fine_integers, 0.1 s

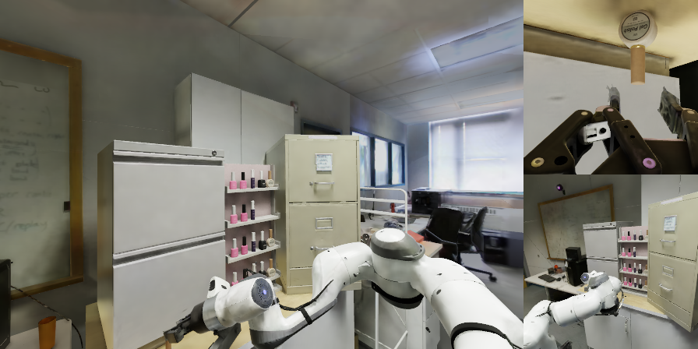R 712 259 105, 77 40 -50, -47 89 0, 46. Camera 35 452 573, 77 -63 1, -63 -77 -1
71207,25903,10454,-5050,20468,2922,4637

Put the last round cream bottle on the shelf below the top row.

70957,25947,10385,-5066,20503,2955,4610
